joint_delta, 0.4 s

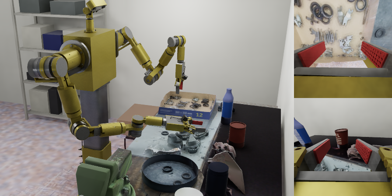R joints -84 101 -137 72 -85 -25 -88, 656 -21 114, 91 40 -15, 39 -92 -10, 63. L joints -122 -83 108 -116 -26 143 -34, 405 439 132, -1 0 -100, 2 -100 0, 83. Camera 947 -1674 879, -32 88 -34, 94 34 0

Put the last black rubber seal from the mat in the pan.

R578538384368411711597502
